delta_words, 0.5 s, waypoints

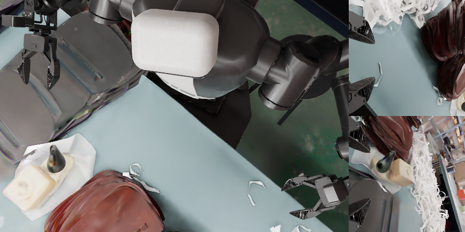R -427 1067 315, -15 41 -90, -91 30 29, 86. L 346 1125 -31, -68 69 -24, -29 5 96, 64. Camera 1264, 0 98 21, 100 0 0

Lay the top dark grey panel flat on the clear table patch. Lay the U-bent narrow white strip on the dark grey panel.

R right 90 down 26 away 130 tipnear 9 cw 22 tipright 23 close 5 L right 18 down 50 away 41 tipaway 3 cw 17 tipright 7 close 25
